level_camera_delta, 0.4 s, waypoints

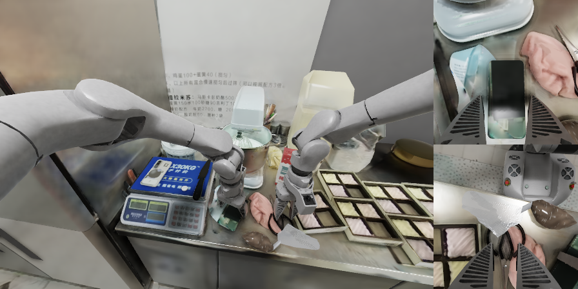R 257 618 388, 0 100 0, -100 0 -6, 47. L 67 663 442, 9 98 17, 88 0 -48, 95. Base. Camera 685, 0 58 81, 100 0 0

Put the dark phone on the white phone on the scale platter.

R500500500500501500502 L500505500500500500491 B500500500
